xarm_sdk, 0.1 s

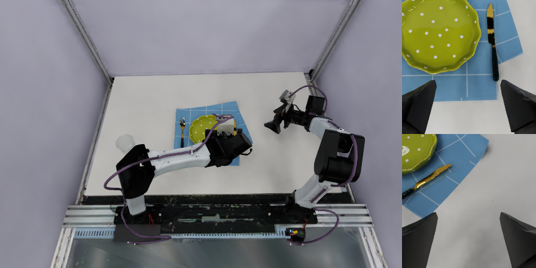R 405 -268 111, 54 75 -39, 81 -59 -2, 88. L 265 -44 137, 80 -6 -59, -3 -100 6, 88. Camera -162 26 955, 50 3 -87, 0 -100 -3
right.set_servo_cartesian([405.0, -268.3, 110.8, -177.5, -67.3, 51.5])
right.set_gripper_position(843)
left.set_servo_cartesian([265.4, -43.8, 136.6, 173.9, -53.4, 3.0])
left.set_gripper_position(837)

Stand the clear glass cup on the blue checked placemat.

right.set_servo_cartesian([404.9, -268.1, 111.0, -177.6, -67.2, 51.6])
right.set_gripper_position(850)
left.set_servo_cartesian([264.0, -0.5, 152.8, 173.2, -54.4, 0.8])
left.set_gripper_position(847)
